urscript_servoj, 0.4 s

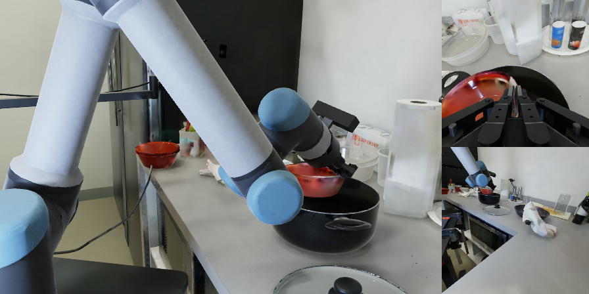R joints -238 -69 125 -193 -59 -11, 538 -363 166, 77 -26 -58, -45 -87 -20, 4. Camera -318 -477 455, 87 41 -27, 43 -90 0
servoj([-4.1482, -1.2090, 2.1840, -3.3717, -1.0328, -0.1872])
rq_move(244)

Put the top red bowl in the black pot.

servoj([-4.0916, -1.0898, 2.2086, -3.6096, -1.1694, -0.1647])
rq_move(254)
